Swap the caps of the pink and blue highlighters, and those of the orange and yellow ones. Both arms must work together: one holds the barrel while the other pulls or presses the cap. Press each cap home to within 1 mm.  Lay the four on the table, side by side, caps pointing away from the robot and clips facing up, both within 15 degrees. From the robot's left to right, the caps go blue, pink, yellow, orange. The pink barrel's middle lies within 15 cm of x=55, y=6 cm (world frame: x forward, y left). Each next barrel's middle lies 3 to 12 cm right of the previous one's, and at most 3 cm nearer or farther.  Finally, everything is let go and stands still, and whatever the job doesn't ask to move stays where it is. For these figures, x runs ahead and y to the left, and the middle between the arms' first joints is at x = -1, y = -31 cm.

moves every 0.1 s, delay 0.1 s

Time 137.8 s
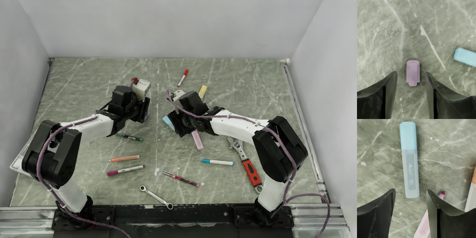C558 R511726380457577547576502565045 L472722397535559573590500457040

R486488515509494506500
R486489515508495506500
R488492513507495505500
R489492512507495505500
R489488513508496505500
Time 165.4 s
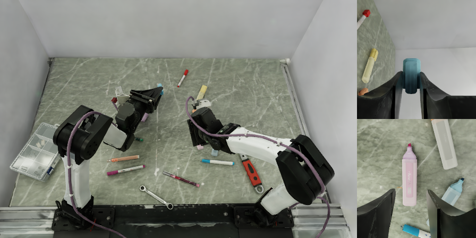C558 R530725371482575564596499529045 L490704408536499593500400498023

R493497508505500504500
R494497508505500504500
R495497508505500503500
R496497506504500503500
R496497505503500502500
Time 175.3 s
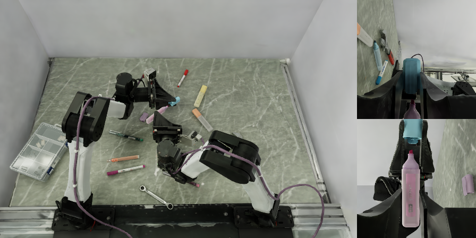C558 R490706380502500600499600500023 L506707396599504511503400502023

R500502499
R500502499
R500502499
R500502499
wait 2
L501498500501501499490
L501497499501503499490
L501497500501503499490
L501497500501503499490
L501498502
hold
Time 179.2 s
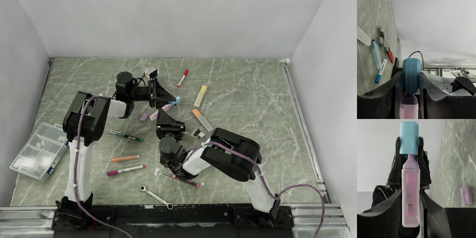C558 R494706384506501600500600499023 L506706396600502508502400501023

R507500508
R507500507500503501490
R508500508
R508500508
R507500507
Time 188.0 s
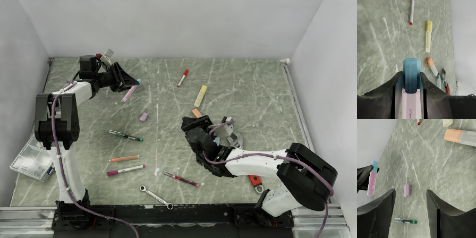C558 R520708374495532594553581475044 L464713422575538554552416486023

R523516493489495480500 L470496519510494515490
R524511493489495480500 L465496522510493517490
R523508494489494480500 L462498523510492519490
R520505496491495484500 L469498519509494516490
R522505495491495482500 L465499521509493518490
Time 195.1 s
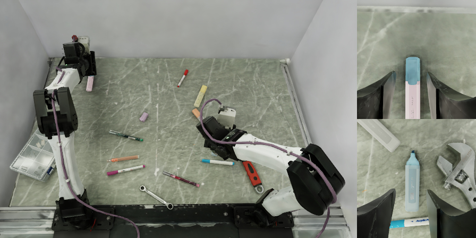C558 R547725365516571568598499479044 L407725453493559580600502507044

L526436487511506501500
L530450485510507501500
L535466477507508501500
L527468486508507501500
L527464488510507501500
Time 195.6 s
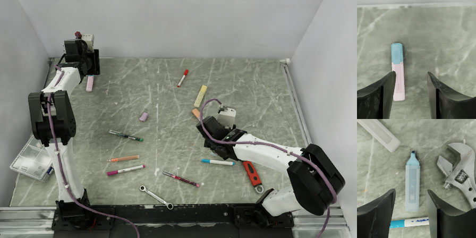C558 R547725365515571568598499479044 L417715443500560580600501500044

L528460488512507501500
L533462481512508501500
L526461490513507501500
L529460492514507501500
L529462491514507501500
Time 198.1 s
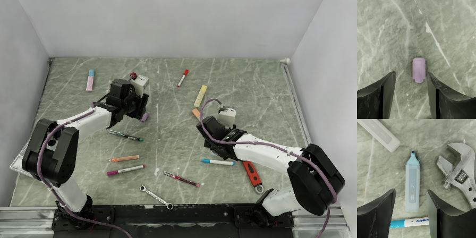C558 R547725365515571568598499479044 L470721397534565568590500456044

L505493508510498496500
L505494509509497496500
L504495509508497496500
L504495509508497497500
L505497508507498497500
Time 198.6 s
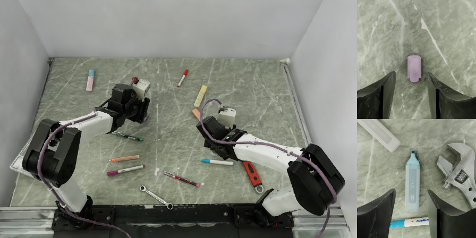C558 R547725365515571568598499479044 L471724396534564569590499456044

L505499508507498497500
L505499508506498497500
L504499508506498497500
L504495509507498497500
L504492509507498497500
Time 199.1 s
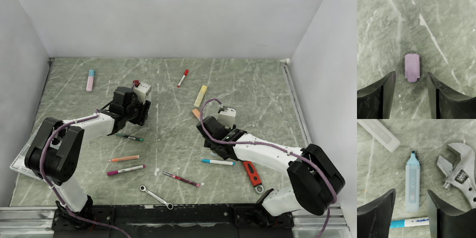C558 R547725365515571568598499479044 L472727395534564568590499455044

L504490509507498497500
L504490510507498497500
L504490510507498497500
L504490510507498497500
L503491509506498497500
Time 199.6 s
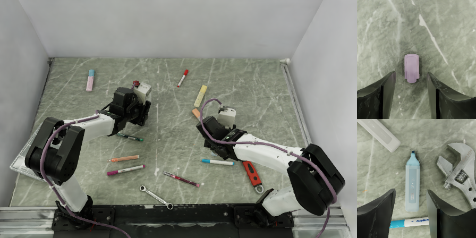C558 R547725365515571569598499479044 L472727395535563569590500456044

L502492507505498498500
L501494505504499499500
L501496503
L501498501
hold
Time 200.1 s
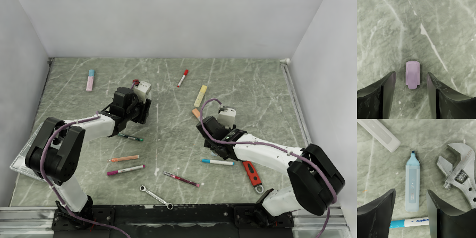C558 R547725365515571569598499479044 L473725398535559573590500457044

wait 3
R501507501500501500500 L500507499
R501513502 L500513499
R501519502500502500500 L500519499
R503524501 L501520500
R506527498498502498500 L501515501
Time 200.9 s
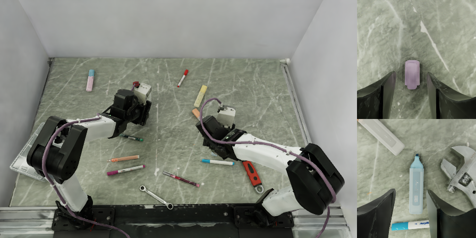C558 R546725367514570570598502479044 L472729397534560573590500457044

R508526495498502498500 L501509503
R507524495498502498500 L501506504
R507523496498502498500 L501508503
R507522495498502498500 L500508502
R507522495498502498500 L500509502
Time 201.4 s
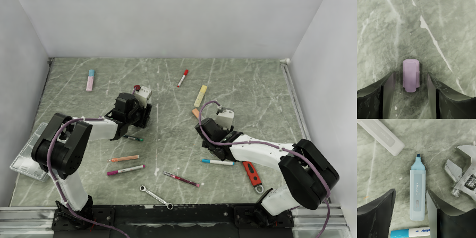C558 R546729367514570570598502478044 L473733397535559573590500457044

R508522494498502498500 L500508502
R508520494498502498500 L500506502
R508518493497502498500 L500504501
R508516494497502498500 L500502501
R508515494497501497500
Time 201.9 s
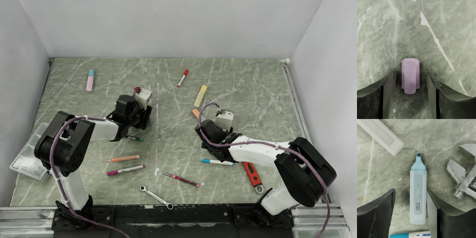C558 R545731367514570570598502478044 L473735397535559573590500457044

R508515494497501497500
R508515493497501497500 L500502501
R508513493497501497500 L500502500
R506508495
R503503499
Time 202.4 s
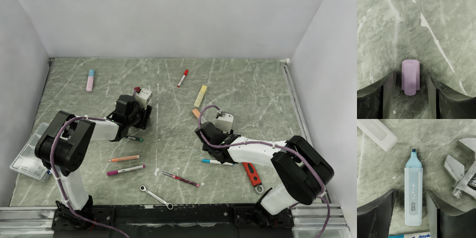C558 R547734366516571568597500478044 L473735397535559573590500457044

R502502499
R502502499
R502502498
R502502498
R502502498500500499460 L500501500499500500460
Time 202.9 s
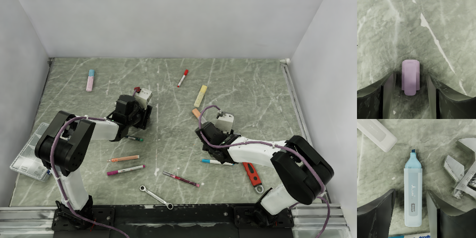C558 R547735366516571569597500477044 L473735397535559573590500457044

R502502498500500499460 L500501500499500500460
R502502498499500499469 L500501500499500500469
R501502497499500499478 L499501500499500500478
R501502497499500499478 L500501500499500500478
R501502497499499499478 L500501500499500500478
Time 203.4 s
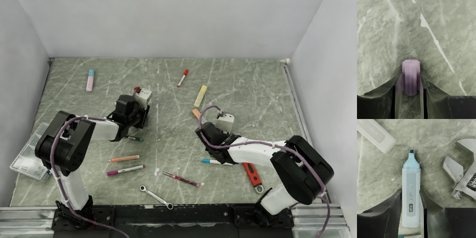C558 R547735367516570569597501476023 L473735397535559573590500457023

R498486502500500501490 L502484504502500499490
R495469505502500503490 L503468508504500498490
R487450507505501508490 L507447510503501494490
R477431510510502514490 L510428512502502490490
R465429514515504522490 L516425512498504483490
R460439512516505525490 L519435508493506479490
R458455509515506526490 L517458501486507477490
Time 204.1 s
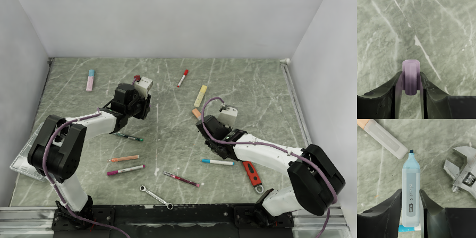C558 R544721368512568573596511474023 L477720401541556572589494455023

R458462509515507527490 L518474495482508477490
R455460513518509530490 L521480493480509476490
R453457517520510532490 L523482495480509475490
R452458518521510533490 L524482495480509475490
R453460517521510533490 L523479496481509475490
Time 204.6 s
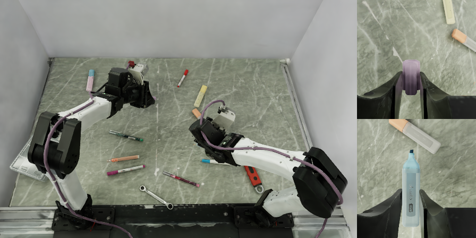C558 R532716367502561579588536470023 L482713403560555558580463453023

R455464516520510533490 L523477496482509474490
R456468515519510532490 L523475497482509474490
R457468514519510533490 L522475497482509474490
R457466514519510533490 L522474498483509474490
R457465513520510534490 L522474497483510474490
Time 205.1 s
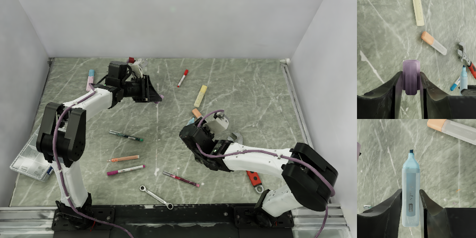C558 R518712370495546588571564471023 L490711403577548541563433460023

R458463513520510534490 L521472498484509473490
R459463513520510535490 L520470500485509473490
R460462512519510535490 L519467500486509473490
R461461512519510536490 L518468501486509473490
R460458511519510537490 L518470500486509474490
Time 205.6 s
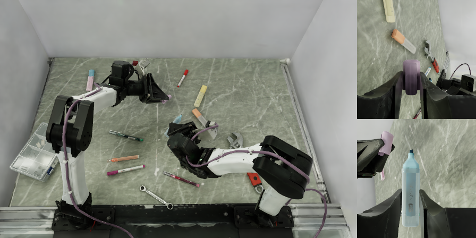C558 R505712372493530595548585477023 L498709402591533526539411476023

R459457512520510537490 L516474498486509475490
R460456512520509536490 L515477496487509477490
R467457510517507532490 L512478495491508481490
R478462510514506527490 L507482490493506485490
R486464510512505523490 L506486486495506489490
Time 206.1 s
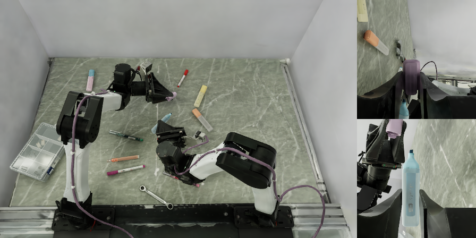C558 R494712375497514599523596487023 L502707403598513518514401494023

R488469510510503520490 L504490483496505492490
R490474509509502517490 L504495484497505494490
R490476509508501515490 L503499485496504495490
R490476509508501514490 L503500486496503495490
R490477510508501513490 L502501486496503495490
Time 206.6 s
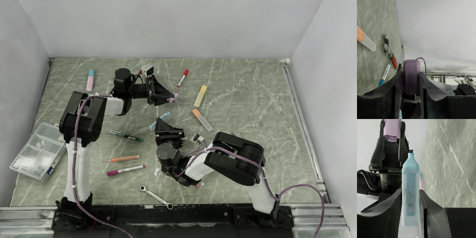C558 R492712377500507600511599493023 L504706400599506514506400500023

R491476509507501512490 L502500488497503496490
R491476508506501510490 L502497491499503497490
R491474506505500509490 L501496493
R490474505505500508490 L501496494
R491476504504499507490 L500497494
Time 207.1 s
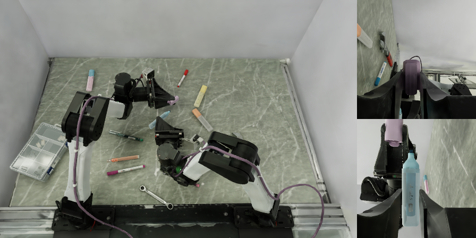C558 R492712378501505600506600495023 L505707398599503513502400504023

R491477504504499507490 L500498494
R492480504504499506490 L500498495
R495485502503499504490 L501498495
R497491501 L501498497
R498497500 L501498498
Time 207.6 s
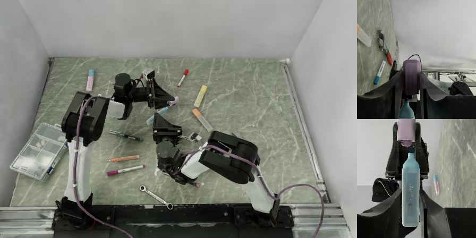C558 R490707380502501600499600499023 L505707397599502512502400504023

R499498500
hold
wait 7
L501501500501502500490
L502503499501504499490
L502503499501504499490
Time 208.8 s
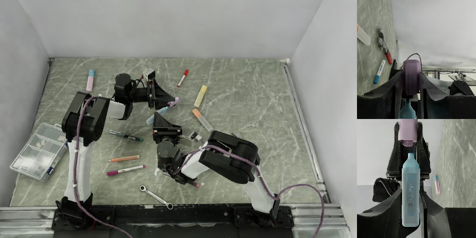C558 R490707380501501600499600499023 L505707396599502511502400504023

L502503500501503499490
L502503502
L502501503
L502502503
L502502504
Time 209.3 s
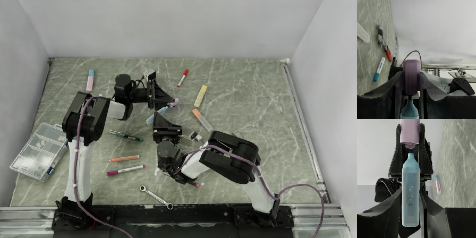C558 R490706380501501600499600499023 L505707395600501508501400504023

L502502503
L501500502
hold
hold
hold
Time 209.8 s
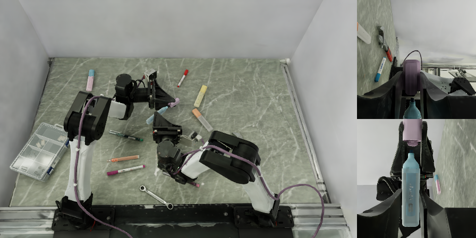C558 R490706380501501600499600499023 L505707396600501508501400503023

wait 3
R502501502500501500490
R505501505
R507501507500503500490
R509501509500503500490
R508501508
R508501508500503500490
R508501507
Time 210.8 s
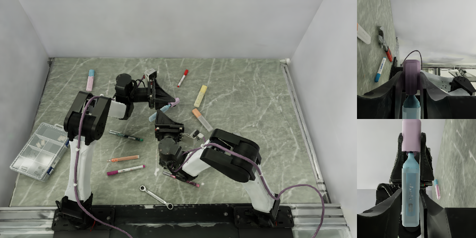C558 R493706383504501600499600499023 L505707396600501508501400503023

R507501507500503500490
R506501505
R506501505
R508501507500503500490
R509501508500503500490
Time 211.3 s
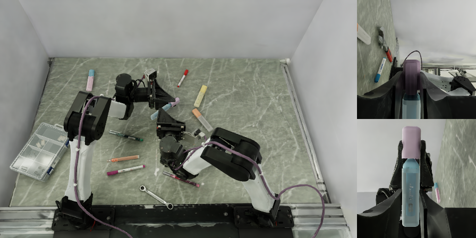C558 R494706384506501600499600499023 L505707396600501508501400503023

R508501507500503500490
R507501506 L500500498
R504501503 L500500498
R503501502 L500500498
R503501502 L500501498
R503501502 L500501498
R503501502 L500500498
R503501502 L500500498
R503501502 L500501498
R503501502 L500501498
R503501502
R502501501 L500501498
R502501501
R502501501
R502501501
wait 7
R514501506500506499490 L497501493499504500490
R526502511499512499490 L494502488499507500490
R538503514499518499490 L492503482499510501490
R550504517499523499490 L489504477498513501490
R560504519499528498490 L487505472498516501490
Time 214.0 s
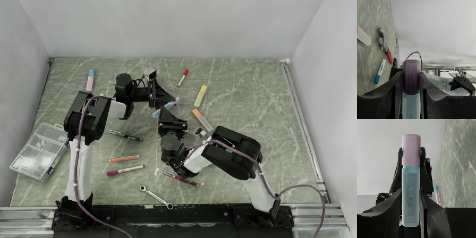C558 R496706386507501600499600499023 L505707396600501509501400503023

R570505521499533498490 L485506467497519501490
R568505520499532498490 L486506467497519501490
R566504518499531499490 L486505468496519501490
R566504518499531499490 L487505468496518501490
R566504518499531499490 L486505468497518501490
